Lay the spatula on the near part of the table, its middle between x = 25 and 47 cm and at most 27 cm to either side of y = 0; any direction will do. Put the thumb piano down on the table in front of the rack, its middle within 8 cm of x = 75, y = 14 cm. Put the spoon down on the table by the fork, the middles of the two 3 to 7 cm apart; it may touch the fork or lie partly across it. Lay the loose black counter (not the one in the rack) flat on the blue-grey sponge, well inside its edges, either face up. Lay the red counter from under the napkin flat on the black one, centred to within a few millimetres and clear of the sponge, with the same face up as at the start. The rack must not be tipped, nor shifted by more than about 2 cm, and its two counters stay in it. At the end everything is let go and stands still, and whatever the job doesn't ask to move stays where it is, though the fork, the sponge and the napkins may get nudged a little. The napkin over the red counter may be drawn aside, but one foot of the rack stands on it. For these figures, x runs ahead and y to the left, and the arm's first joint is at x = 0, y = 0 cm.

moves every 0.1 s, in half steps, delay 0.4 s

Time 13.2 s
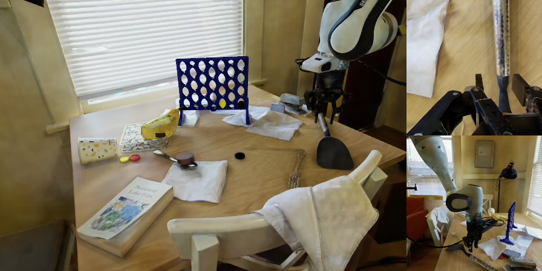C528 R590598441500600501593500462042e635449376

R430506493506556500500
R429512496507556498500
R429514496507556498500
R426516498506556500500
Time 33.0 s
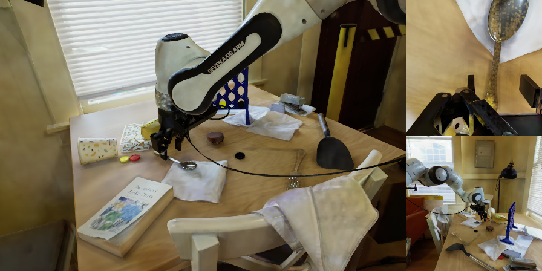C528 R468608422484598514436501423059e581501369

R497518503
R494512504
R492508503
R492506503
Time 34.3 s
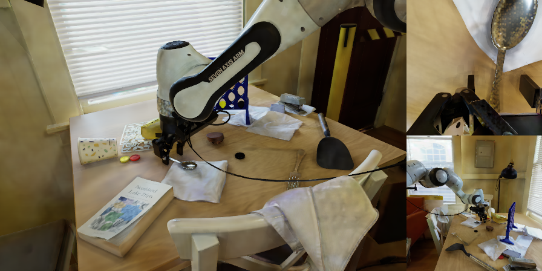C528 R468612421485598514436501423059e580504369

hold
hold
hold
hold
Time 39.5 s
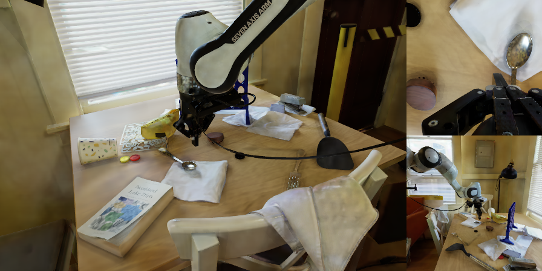C528 R487598417492599512418500442000e588479363

R468504511503496503518
R453510516503494503509
R439514524505492504530
R429518529505490504520
R443518525505492504518
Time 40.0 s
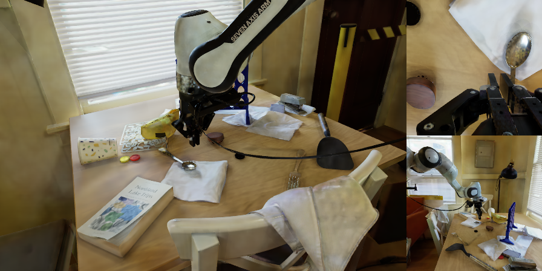C528 R486597418492599512419500442010e588480363

R446520524503492503523
R451520522503494503514
R459516519503496503512
R465522514501496503509
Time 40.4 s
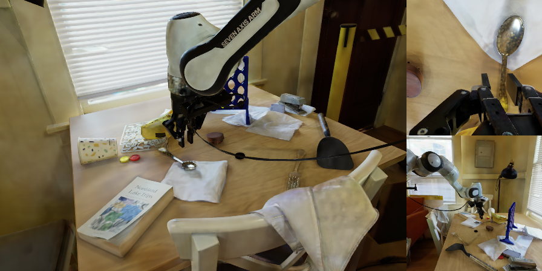C528 R479598420489598514421500439033e585486364

R474526512501498503505
R479526511501498503506
R482526508
R484520509
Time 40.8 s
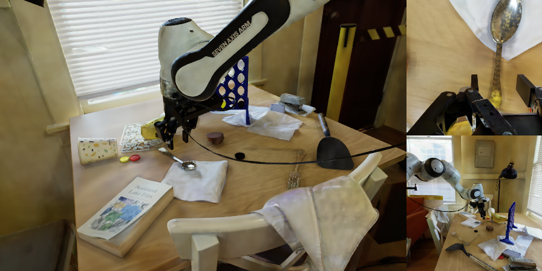C528 R473600422488598515423501436051e582492366

R487518506
R489518506
R492520505
R492516503
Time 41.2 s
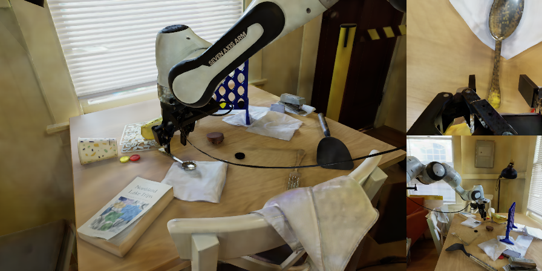C528 R471604423488598516424501436057e581497366

R492510503
R492506503
R492502503
R493502502
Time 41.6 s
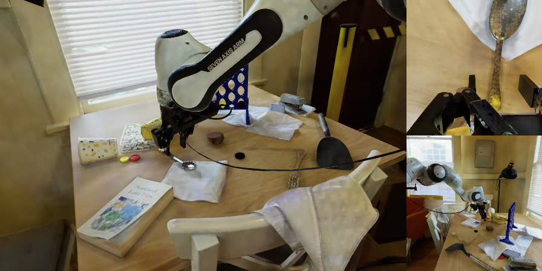C528 R471606423488598516424502435057e580499367

R493502502
R495502502
R497502503
R497502503
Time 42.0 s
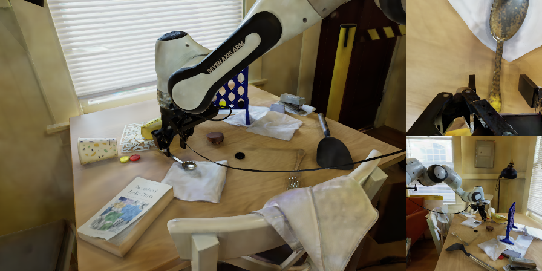C528 R470607424488598516424501435057e580500367

R497500503
R497500503
hold
hold
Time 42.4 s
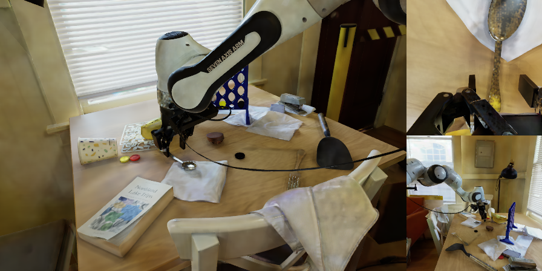C528 R470607423487598515423500436057e580500368

hold
hold
hold
hold
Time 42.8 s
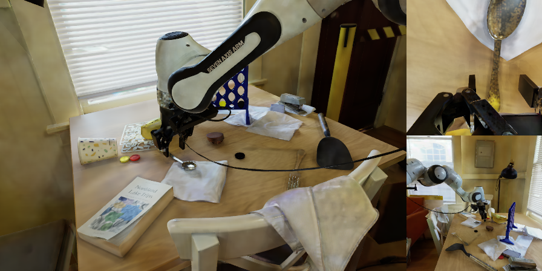C528 R470607424487598515424500436057e580500368

R501508498
R501516498
R501514498
R500518500
R498516499
R498516499
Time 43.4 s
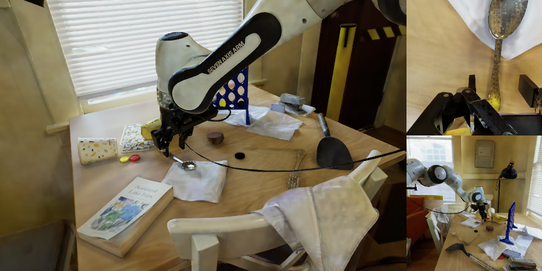C528 R470607424487598516424500435057e580501368

R496518500
R496518500
R496514500
R496508500
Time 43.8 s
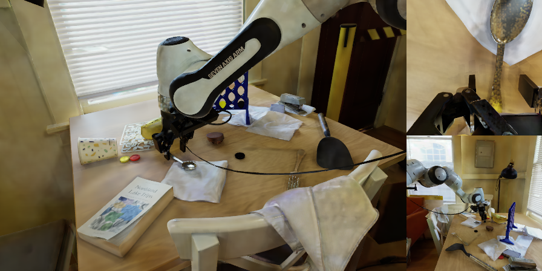C528 R470610424487598516424500435057e580502368

R496502500
R496500500
hold
hold
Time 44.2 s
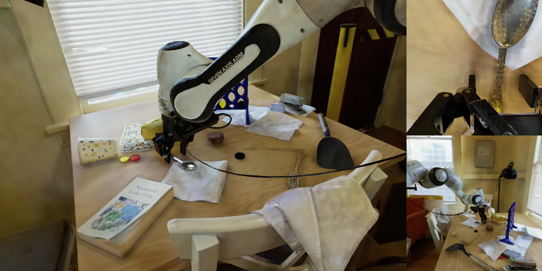C528 R470612424487598516424501435057e580504368

hold
hold
hold
hold
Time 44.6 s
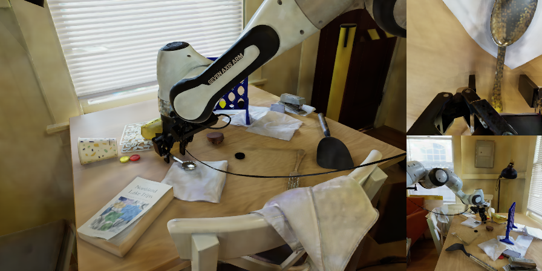C528 R469612424486598516424500435057e580504368

hold
hold
hold
hold
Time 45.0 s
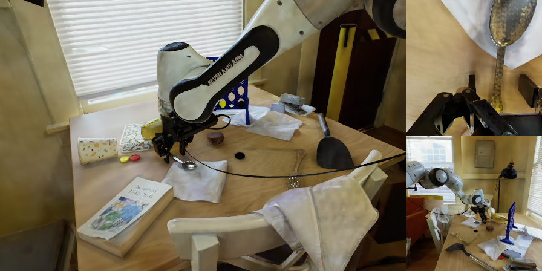C528 R469613424486598516424500435057e580505368

R503500499498500499460
R503500499499500497460
R503500499499500497460
R505504498499500497460
R507506498499500497466
R506506500499500497476
R506508500501500498487
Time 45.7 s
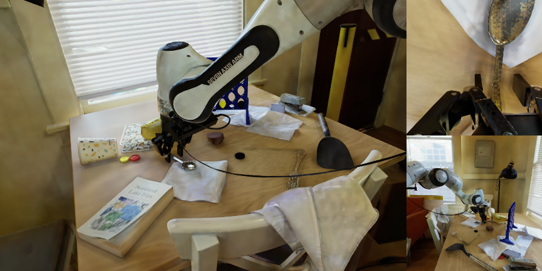C528 R469612424486598516424500435039e580505368

R505508498501500498488
R504506500501500498489
R504506500501500498489
R504506500
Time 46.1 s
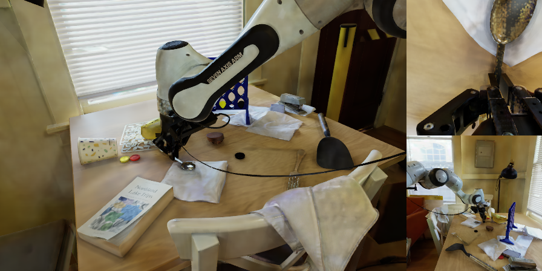C528 R469612424486598516424500435012e580504368

R504506500
R504506500
R504506500
R504506500
R504506500
R504506500
R504506500
R504506500
R504506500
R504506500
R504506500
R504506500
R504506500
R504506500
R504506500
R504506500
R508496497
R508484495
R517462489
R523442485
R548410475500504500490
R570380469500508500490
R592384467500518500490
R608400464499528502490
R610426465499530502490
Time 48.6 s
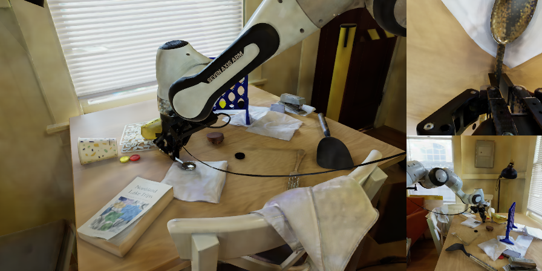C528 R470611423487598516424500436012e580502368

R613448468499534504490
R614460471500538506490
R600464474499534508490
R598464473501536509490
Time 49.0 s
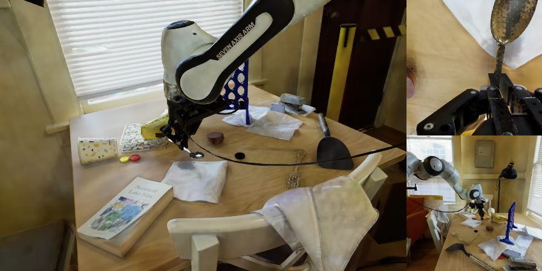C528 R479601420491598516418502443012e584488364

R599462471501536509490
R590460472501534509490
R592460471500534511490
R595460470500536511490
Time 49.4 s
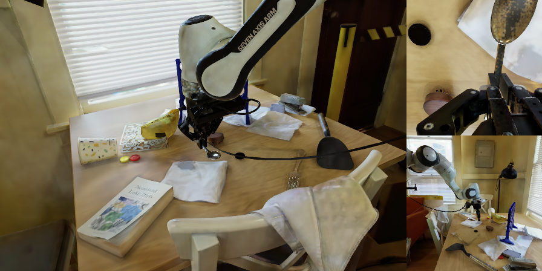C528 R494600418496599517409504458012e589478359

R585462473500534511490
R590464472500536511490
R591464470502536511490
R583464472502532511490
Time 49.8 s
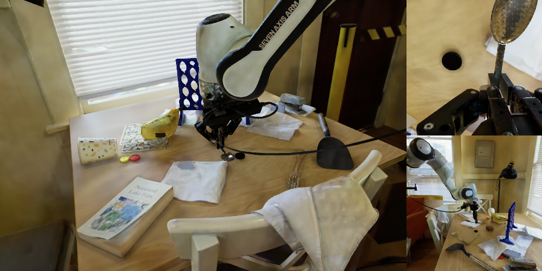C528 R507600415501598518403505475012e593471355

R586464471502534511490
R591464470502536511490
R583466474502532511490
R586472471504532512490
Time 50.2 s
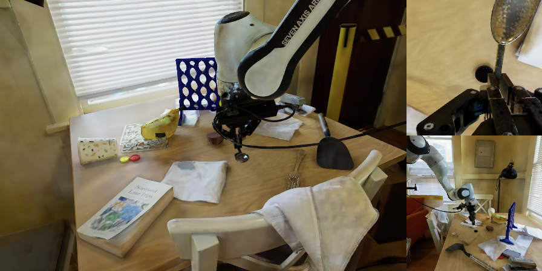C528 R519599413504598518400506493012e597465351

R589476470504534512490
R578480470504530512490
R565500471501524513490
R546514475501518513490
